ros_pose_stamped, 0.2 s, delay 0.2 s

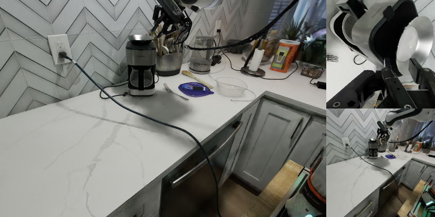R 768 83 319, 60 18 -78, 74 25 63, 29. Camera 59 606 464, 65 -54 -53, -61 -79 5
pose: {position: {x: 0.7676, y: 0.0830, z: 0.3189}, orientation: {x: 0.551, y: 0.765, z: 0.264, w: 0.201}}
gripper: {position: 0.0294}

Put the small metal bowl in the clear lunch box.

pose: {position: {x: 0.7799, y: 0.0913, z: 0.3095}, orientation: {x: 0.569, y: 0.748, z: 0.273, w: 0.206}}
gripper: {position: 0.0287}
